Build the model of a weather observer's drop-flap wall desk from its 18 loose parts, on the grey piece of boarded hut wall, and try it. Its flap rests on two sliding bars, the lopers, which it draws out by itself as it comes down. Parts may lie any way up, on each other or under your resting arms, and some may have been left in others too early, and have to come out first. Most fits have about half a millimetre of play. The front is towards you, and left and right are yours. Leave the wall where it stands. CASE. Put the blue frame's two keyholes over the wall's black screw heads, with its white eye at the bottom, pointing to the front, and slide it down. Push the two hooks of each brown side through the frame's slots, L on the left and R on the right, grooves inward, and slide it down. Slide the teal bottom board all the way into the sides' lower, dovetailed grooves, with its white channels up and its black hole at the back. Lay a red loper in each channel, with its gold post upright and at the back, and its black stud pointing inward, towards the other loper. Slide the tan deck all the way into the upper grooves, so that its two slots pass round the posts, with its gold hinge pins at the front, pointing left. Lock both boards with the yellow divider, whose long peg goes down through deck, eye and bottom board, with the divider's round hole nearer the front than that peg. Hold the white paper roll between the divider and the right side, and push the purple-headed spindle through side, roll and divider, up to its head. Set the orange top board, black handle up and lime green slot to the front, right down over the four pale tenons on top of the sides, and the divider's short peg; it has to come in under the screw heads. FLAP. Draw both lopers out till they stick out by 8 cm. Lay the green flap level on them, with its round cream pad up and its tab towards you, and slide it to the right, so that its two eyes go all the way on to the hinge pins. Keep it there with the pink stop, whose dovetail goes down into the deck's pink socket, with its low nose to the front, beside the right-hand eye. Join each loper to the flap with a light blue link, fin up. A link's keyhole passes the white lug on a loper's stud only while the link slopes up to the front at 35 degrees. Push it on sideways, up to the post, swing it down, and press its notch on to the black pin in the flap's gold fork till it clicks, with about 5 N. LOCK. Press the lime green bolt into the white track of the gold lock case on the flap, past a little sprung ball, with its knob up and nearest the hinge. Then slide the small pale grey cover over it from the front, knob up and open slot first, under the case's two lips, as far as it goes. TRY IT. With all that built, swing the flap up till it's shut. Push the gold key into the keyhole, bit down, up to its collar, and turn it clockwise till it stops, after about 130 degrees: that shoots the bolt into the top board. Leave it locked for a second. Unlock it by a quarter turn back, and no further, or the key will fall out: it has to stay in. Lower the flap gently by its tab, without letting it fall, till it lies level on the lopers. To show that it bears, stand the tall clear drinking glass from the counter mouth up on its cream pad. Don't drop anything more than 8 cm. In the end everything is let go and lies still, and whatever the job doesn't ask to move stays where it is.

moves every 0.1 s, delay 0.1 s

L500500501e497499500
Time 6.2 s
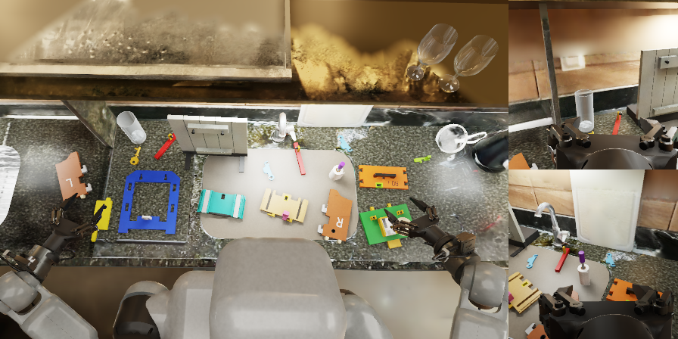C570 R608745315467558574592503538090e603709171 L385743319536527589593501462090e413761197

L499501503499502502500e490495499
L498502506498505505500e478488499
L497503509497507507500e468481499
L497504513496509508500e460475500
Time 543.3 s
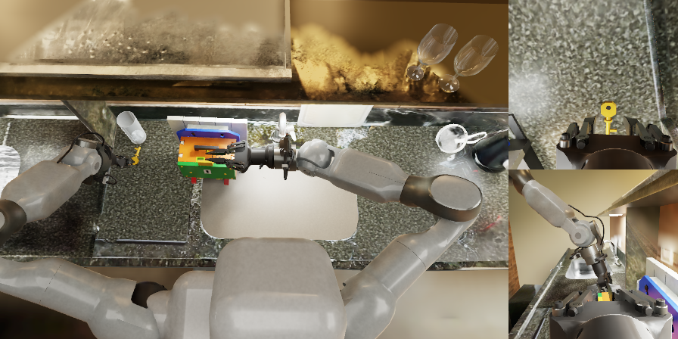C570 R466731346401513505505502600018e615686297 L390787364510594532404500528043e369659272

L502499501
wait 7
L501509502
L502518505
L500524504
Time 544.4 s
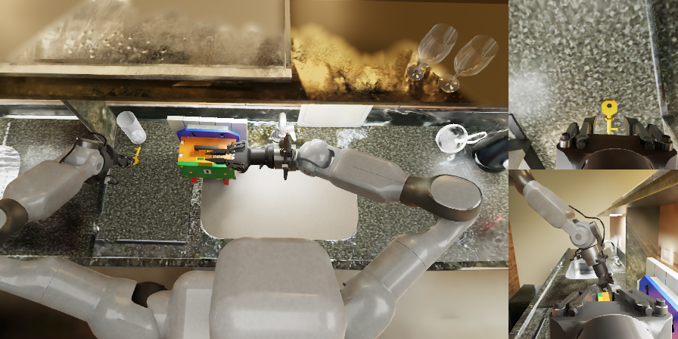C570 R466731346401513504505502600018e615686297 L391789366510594533404500529043e369660273

L500524504
L499517503
L499511501
L499507502
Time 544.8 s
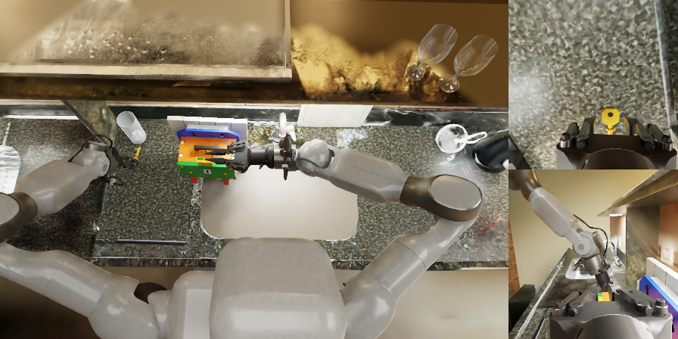C570 R466731346401513504505502600018e615686297 L391797367510594533404500529043e370663279

L499507501
L499507501
L499508501
L499505500
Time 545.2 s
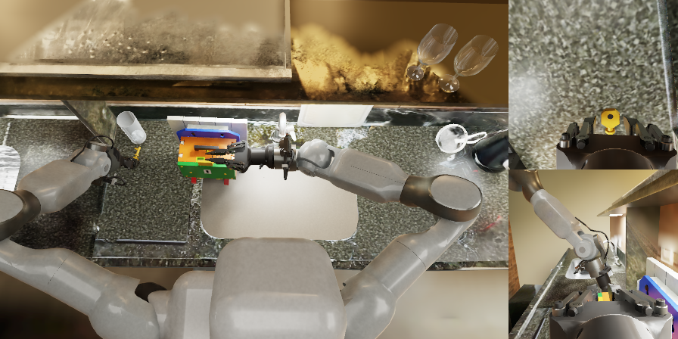C570 R466731346401513504505502600018e615686297 L392799368510594533404500529043e371664281

L499502499
L499501500500500500473
L499501500500500499473
L499501499499500499482
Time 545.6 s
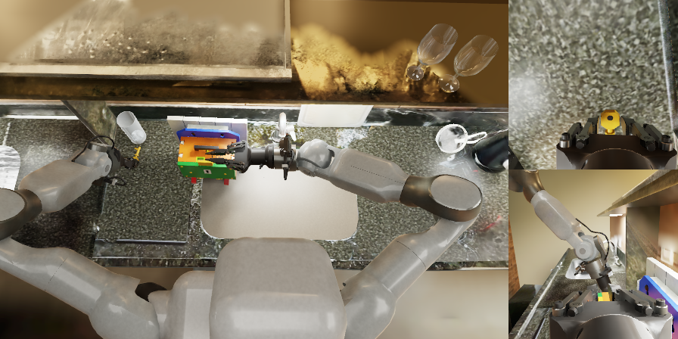C570 R466731346401513504505502600018e615686297 L392800368510594533404500529031e371665281

L498501499499500500489
L499501499500500500489
L500501499500500500489
L500498499
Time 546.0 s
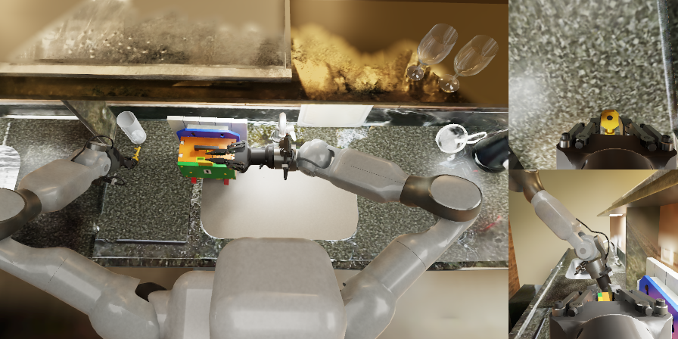C570 R466731346401513504505502600018e615686297 L391800368510594533404500529028e371665281

L500496499
L500489500
L500483500
L501467501
L501454500
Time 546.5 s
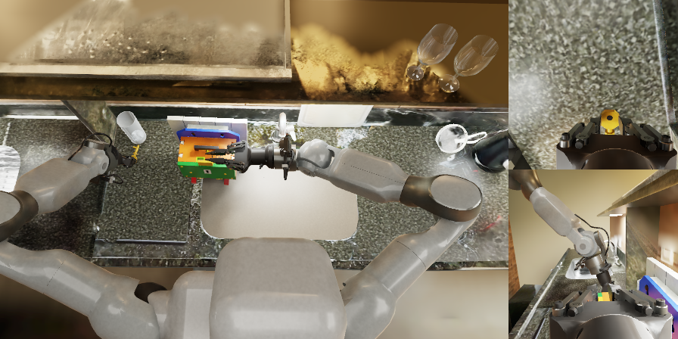C570 R466731346401513504505502600018e615686297 L391794368510594532404500529028e371662279

L501468502
L501490501
L500501497
hold
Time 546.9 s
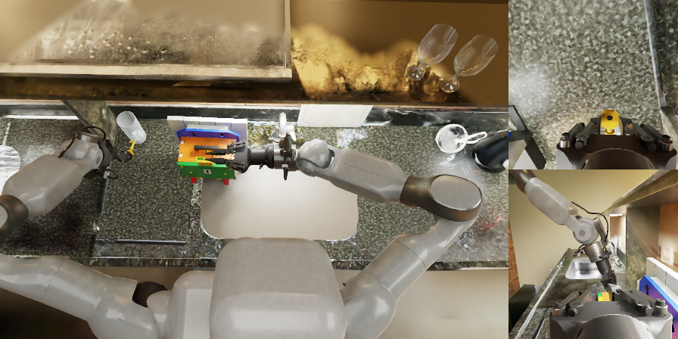C570 R466731346401513504505502600018e615686297 L391785368510594533404500529028e370658274

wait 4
L511502491497500492490
L521505482495500485490
L521505480494500483490
L522504480494500483490
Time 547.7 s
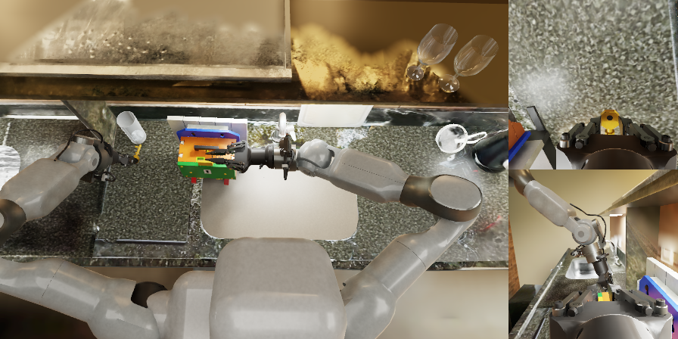C570 R466731346401513504505502600018e615686297 L398786363525593528406516530027e368660271

L520503481495499483490
L521504478494499483490
L521503478494499483490e496509498
L522501479494499483490e497509500
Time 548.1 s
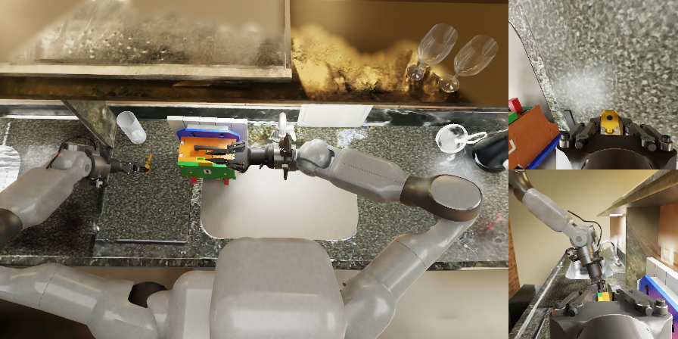C570 R466731346401513504505502600018e615686297 L409786354548585521414542527027e365666268

L521501479494499483490
L522500479494499482490
L522499479494499482490
L521497479495499483490
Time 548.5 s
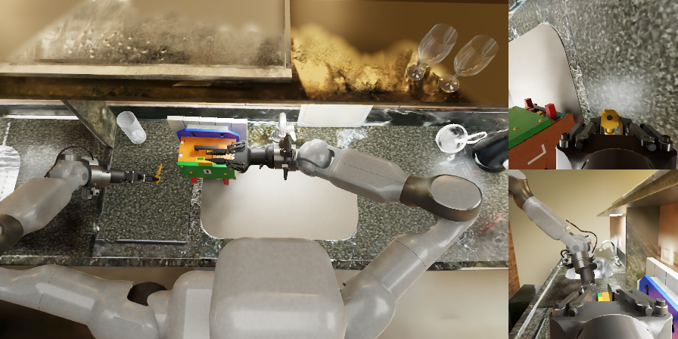C570 R466731346401513504505502600018e615686297 L419786344569571514428566522027e363671267

L522495479495499483490
L523494479495499482490
L522493479495500482490
L522493479495499483490e500511507
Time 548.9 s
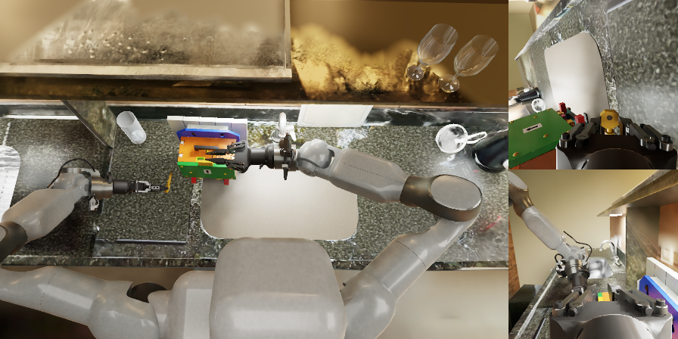C570 R466731346401513504505502600018e615686297 L430783335586551510449584516027e361677266

L522491479495499483490
L523490476494500482490
L524488477495499482490
L523486477495499483490
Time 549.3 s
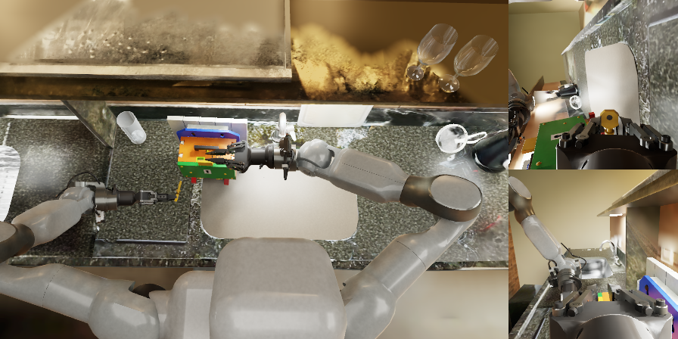C570 R466731346401513504505502600018e615686297 L439778326596527508473596509027e361681268

L515491485497500490490
L515489486497500489490
L521480482497499484490
L526477475496499482490e497516495
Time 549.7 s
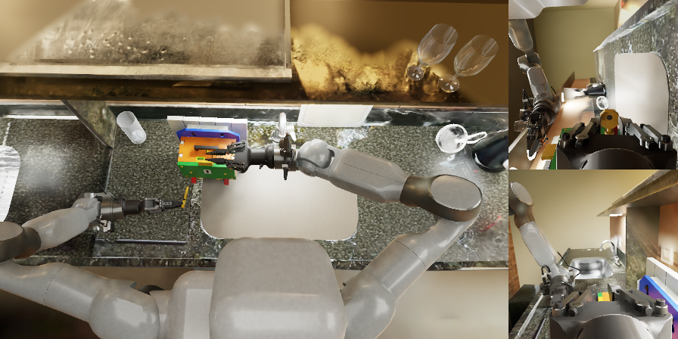C570 R466731346401513504505502600018e615686297 L447772319599507508492600505027e361686269

L528472476496499481490e497516494
L529465480496498483490
L531460483496497484490
L526469503498496495490
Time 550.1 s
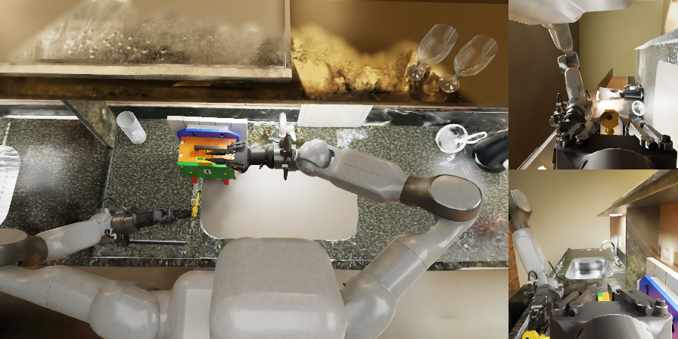C570 R466731346401513504505502600018e615686297 L458760310598483511517598499027e360690266

L520482518500495506490
L512486520501496506490e493501469
L506495516500498506490e496502482
L502503517501498507490
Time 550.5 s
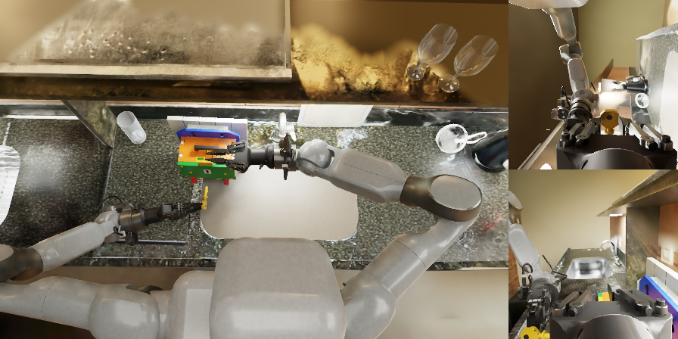C570 R466731346401513504505502600018e615686297 L465753316598488517512599498027e358690257

L501505515501498506490
L501506512500498506490
L501504510500499505490
L501501508500499503490
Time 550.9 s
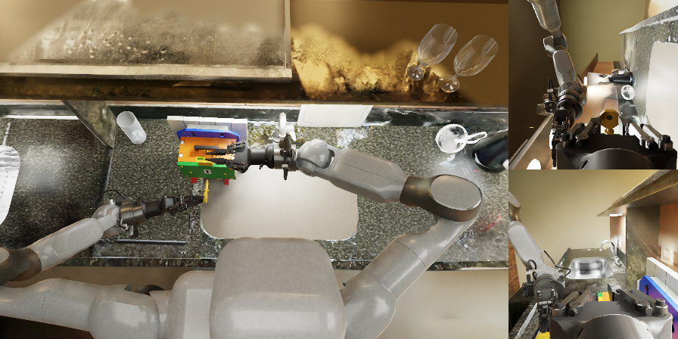C570 R466731346401513504505502600018e615686297 L465756321598497519503600499027e358690255

L501501507500499503490
L501500504
L500499504
L500499505
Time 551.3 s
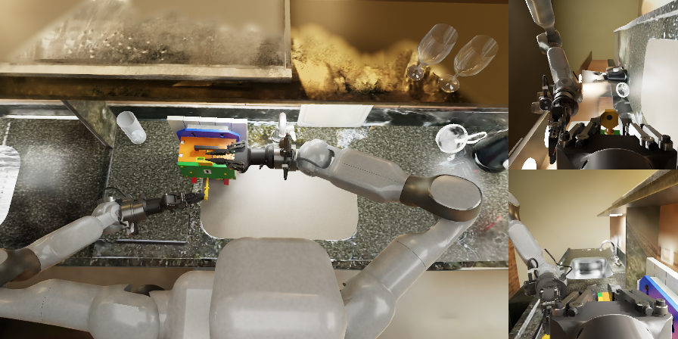C570 R466731346401513504505502600018e615686297 L466757323598500520500600498027e358689255

L500500507
L500500507e503495513
L500501505
L500501502
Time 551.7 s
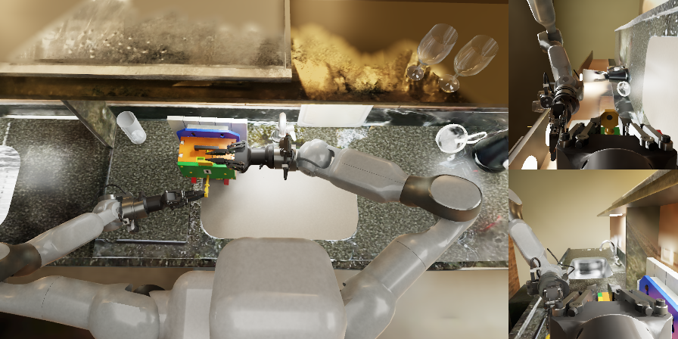C570 R466731346401513504505502600018e616686297 L466756325598500520500600499027e358688258

L499501502
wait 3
R502500495e505502495
R509501481503502498500e516507481
R517499468506505497500e528511463
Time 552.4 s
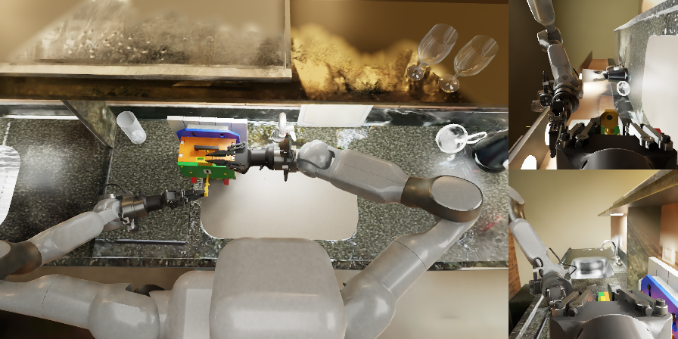C570 R467731344401514505505501600018e617687295 L466756325598500520500600499027e358688259

R521493461508506498500e533513452
R519489465509506499500e529512452
R513490477506505499500e519508465
R507494490502502500500e508503483
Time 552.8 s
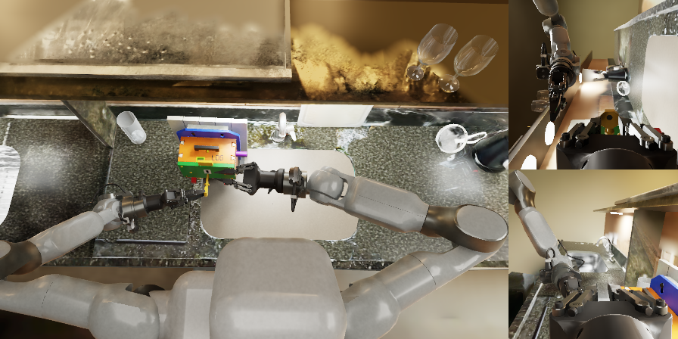C570 R474730330402517514512489599018e627691280 L466756326598500520500600499027e358688259

R503497499
R501499502
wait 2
R500509503501502499500e499503502
R499531507500504497500e496510507
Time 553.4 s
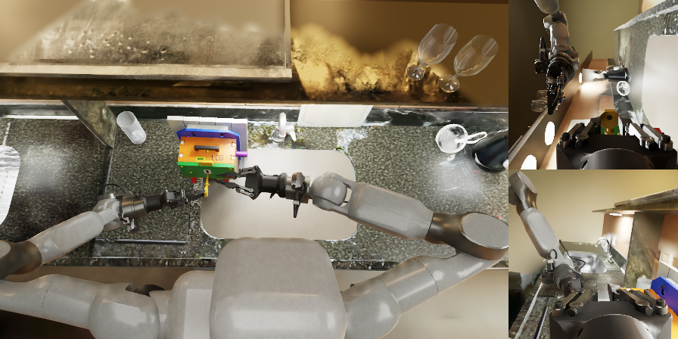C570 R475729329403517515513488598018e629692277 L466756326598500520500600499027e358688259

R497559507499506496500e492521515
R495580503499507495500e489531519
R493591491498507494500e486540518
R491587479498506496500e485545514
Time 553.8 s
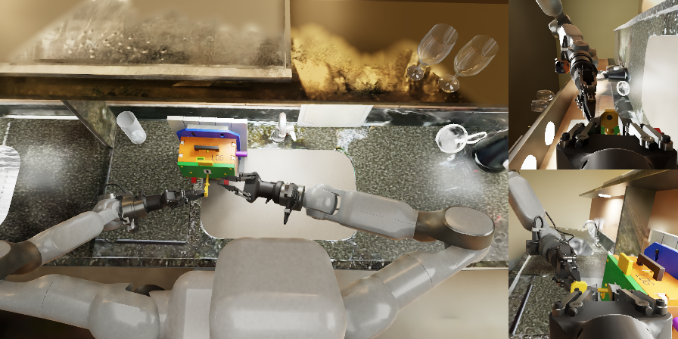C570 R474752333406522526523483596018e626701282 L466756326598500520500600499027e358688259

R490575469498504498500e485544509
R490559468498503499500e487538505
R492535475e491525502
R495515487e496511501
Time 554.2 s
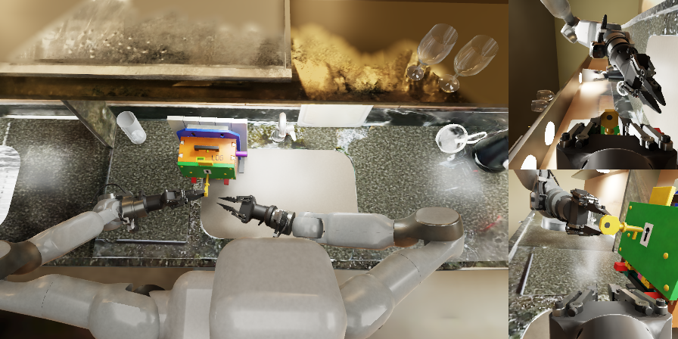C570 R472779324409525532528483594018e621715285 L466756326598500520500600499027e358688259

R498503497
hold
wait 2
L500500502500500499490
L499500504
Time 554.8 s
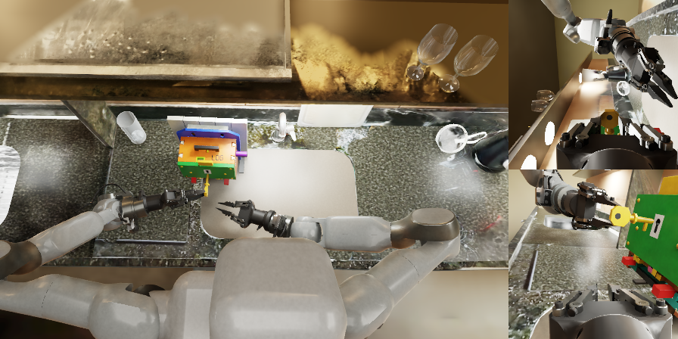C570 R471781322409525532528484595018e620717285 L466756326598500520500600499027e358688259

L499501503501500499490
L499500504
L499501504500500499490
L499499504
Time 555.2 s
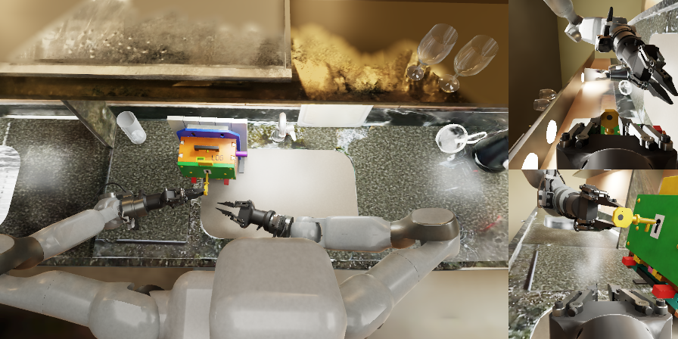C570 R471781322409525532528484595018e620718285 L465757327598498520502600499027e359687263

L500500502
L500500503
L500500503
L500500503
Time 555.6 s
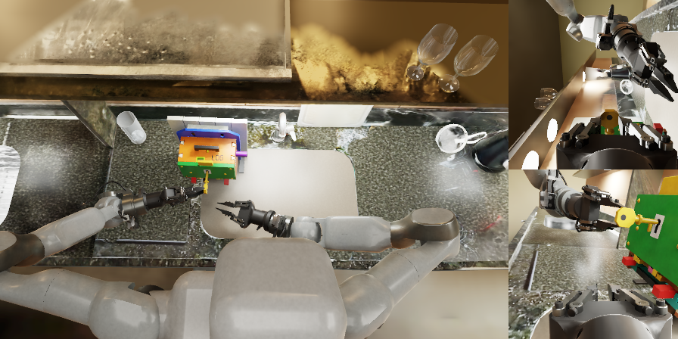C570 R471781322408525532528484595018e620718285 L465757328598498520502600499027e360687264

L500499503
L500499503
L500499502
L500499502
